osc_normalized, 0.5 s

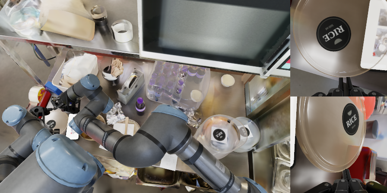R 416 530 73, -26 72 -64, -21 61 77, 0. L 257 483 74, 0 -3 -100, 32 -95 3, 8. Camera 77 -6 1040, 45 8 -89, 17 -99 0

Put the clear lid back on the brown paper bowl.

[0.039, -0.319, 0.038, -0.017, 0.006, -0.111, 1.00, 0.023, -0.245, 0.034, -0.002, -0.014, -0.116, 0.83]
